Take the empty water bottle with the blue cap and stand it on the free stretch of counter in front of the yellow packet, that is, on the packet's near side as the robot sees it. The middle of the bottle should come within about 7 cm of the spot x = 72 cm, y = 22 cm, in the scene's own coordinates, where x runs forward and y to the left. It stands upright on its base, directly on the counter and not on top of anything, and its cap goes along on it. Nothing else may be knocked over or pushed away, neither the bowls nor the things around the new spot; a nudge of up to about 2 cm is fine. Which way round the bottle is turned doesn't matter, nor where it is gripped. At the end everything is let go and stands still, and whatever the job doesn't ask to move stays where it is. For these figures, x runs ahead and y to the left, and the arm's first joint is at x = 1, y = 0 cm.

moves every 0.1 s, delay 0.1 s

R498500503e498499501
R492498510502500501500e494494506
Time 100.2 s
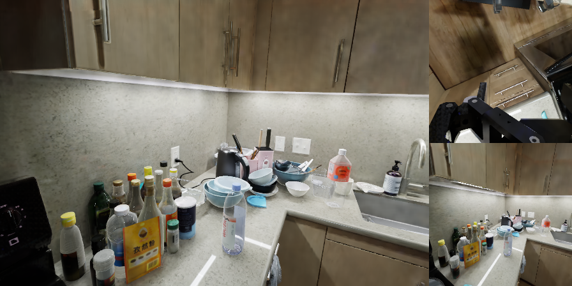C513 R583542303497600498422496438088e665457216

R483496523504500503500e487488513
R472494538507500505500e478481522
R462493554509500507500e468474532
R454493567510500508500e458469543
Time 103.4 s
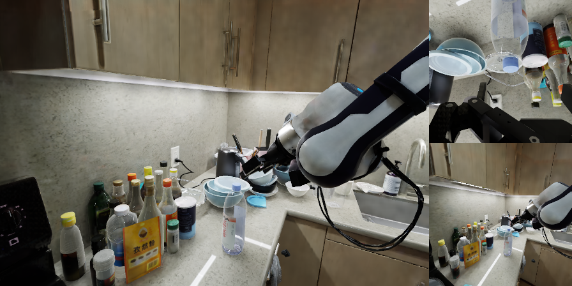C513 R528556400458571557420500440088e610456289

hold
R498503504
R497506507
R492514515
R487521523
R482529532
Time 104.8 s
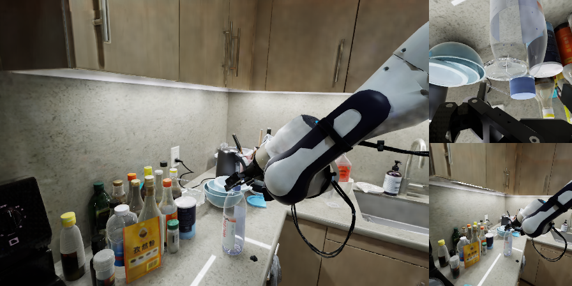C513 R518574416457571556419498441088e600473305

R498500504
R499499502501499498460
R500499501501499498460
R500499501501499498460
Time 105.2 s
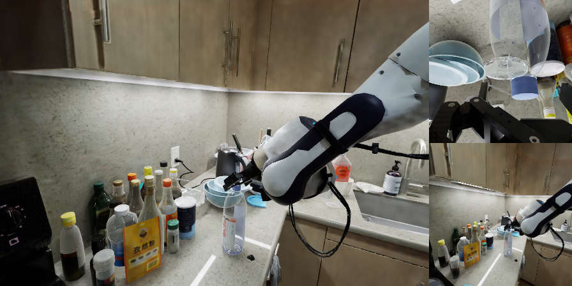C513 R517574417457571556419498441080e599474306

R500500501501500498460
R500500500500500498460
R499501499500500499460
R499501499500500499460
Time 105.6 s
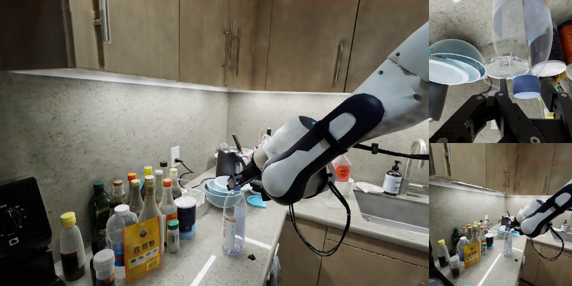C513 R517574418458570557420500441040e599475306

R500501499499500500465
R501501500499500500471
R501501500499500500471
R501501500499500500471
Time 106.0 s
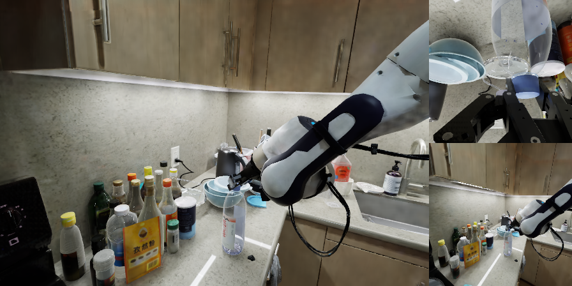C513 R517574417458570557420500440030e598475306

hold
hold
hold
hold
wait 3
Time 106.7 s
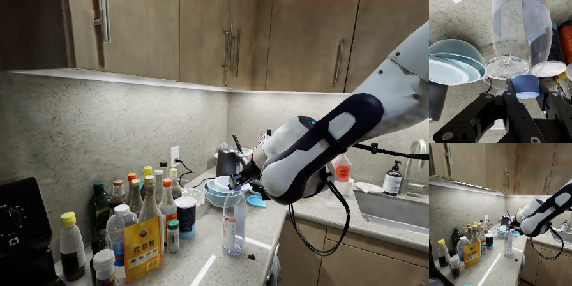C513 R517574418458571557420500441030e599475306

hold
hold
R500495499
R500490499
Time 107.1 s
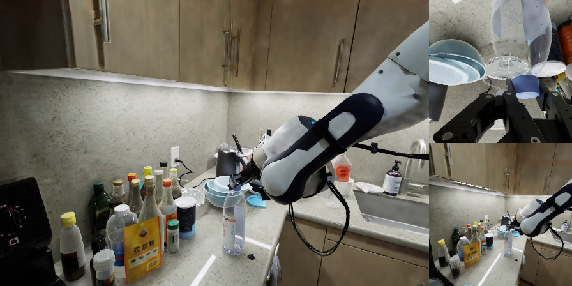C513 R517574418458571557420500441030e599474306

R495479490500499500490
R490468480500497500490
R479470461500494500490
R471475442500492499490
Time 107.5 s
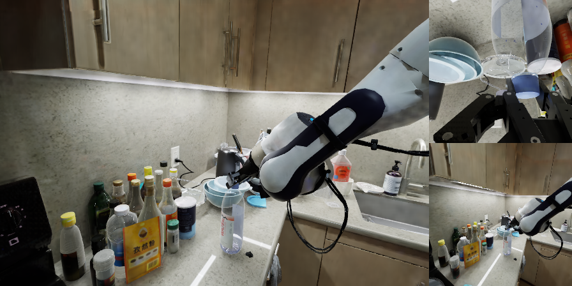C513 R514571416456571556421499439030e599473305

R467485428500490499490
R466491422500489499490
R469492423501489499490
R471490426502489500490
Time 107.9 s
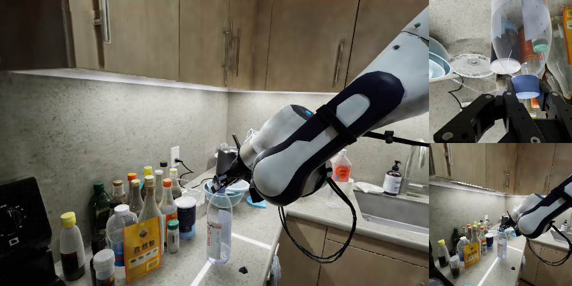C513 R499569394451572548429499430030e597468297

R475489433503491501490
R478490439503492501490
R487497455503495501490
R495504469503497501490
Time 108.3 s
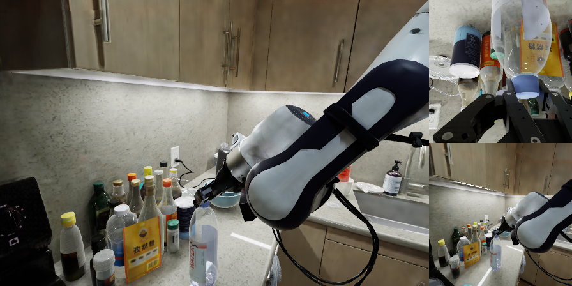C513 R490569377447573543436499423030e594466292

R503506485503499501490
R507506496504501502490
R507505502504501502490
R505504503504501502490
